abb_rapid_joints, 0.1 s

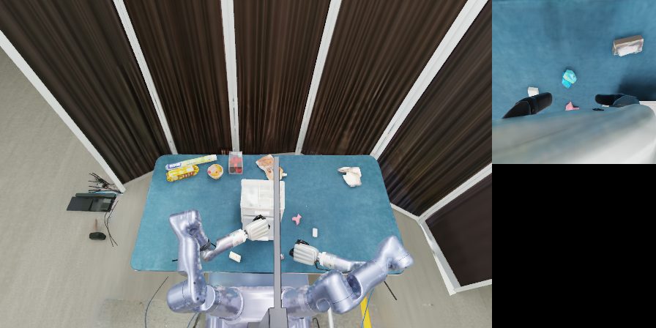R joints 30 -70 -10 -94 -124 61 -65, 247 -198 108, 43 -2 -90, 4 100 0, 52, tips -4 88 122, -14 131 140, -22 85 85, -38 77 76, -54 79 68. L joints -77 -93 19 -100 66 79 71, 354 -5 162, 58 -8 -81, 9 -98 16, 9, tips -7 95 104, 9 110 137, 19 82 84, 31 76 70, 49 80 63. Camera -117 45 1411, 54 1 -84, 0 -100 -1
T_ROB_R: MoveAbsJ [30.0,-70.2,-10.0,-93.8,-124.1,61.0,-64.9], vmax, fine, tool0;
T_ROB_R: g_MoveTo 52.1;
T_ROB_R: Set_thumb [-4.1,88.4,122.3];
T_ROB_R: Set_index [-14.4,130.9,139.6];
T_ROB_R: Set_middle [-22.3,84.5,85.3];
T_ROB_R: Set_ring [-37.8,77.3,76.2];
T_ROB_R: Set_little [-54.3,79.0,67.9];
T_ROB_L: MoveAbsJ [-77.2,-92.8,19.2,-100.3,65.5,78.7,70.6], vmax, fine, tool0;
T_ROB_L: g_MoveTo 9.3;
T_ROB_L: Set_thumb [-6.9,95.0,104.1];
T_ROB_L: Set_index [9.2,109.5,136.7];
T_ROB_L: Set_middle [18.6,81.7,83.7];
T_ROB_L: Set_ring [31.5,76.0,69.7];
T_ROB_L: Set_little [48.9,80.2,62.9];

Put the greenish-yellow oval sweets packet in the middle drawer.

T_ROB_R: g_MoveTo 49.2;
T_ROB_R: Set_thumb [-4.1,88.4,122.4];
T_ROB_R: Set_index [-14.4,131.1,139.6];
T_ROB_L: MoveAbsJ [-79.6,-96.4,19.5,-89.1,70.5,75.1,62.4], vmax, fine, tool0;
T_ROB_L: g_MoveTo 0.0;
T_ROB_L: Set_thumb [-6.9,95.0,104.2];
T_ROB_L: Set_index [9.2,109.4,136.7];
